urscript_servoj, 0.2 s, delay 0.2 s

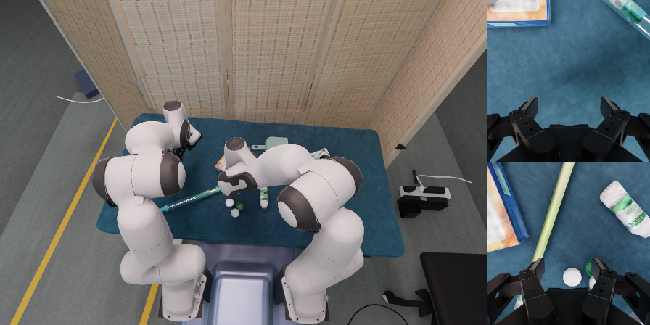R joints 24 10 11 -139 -3 148 39, 398 35 92, -2 -1 -100, -72 -69 2, 63. L joints 5 14 -2 -126 1 140 80, 553 281 128, 0 0 -100, -85 52 0, 85. Camera -154 -3 1208, 52 1 -86, 2 -100 0
servoj([0.4272, 0.1725, 0.1900, -2.4237, -0.0538, 2.5774, 0.6780]) # right
rq_move(65) # right
servoj([0.0904, 0.2393, -0.0342, -2.2048, 0.0089, 2.4456, 1.3884]) # left
rq_move(0) # left

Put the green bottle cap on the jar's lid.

servoj([0.4845, 0.1174, 0.1964, -2.6266, -0.0568, 2.7381, 0.9684]) # right
rq_move(64) # right
rq_move(1) # left
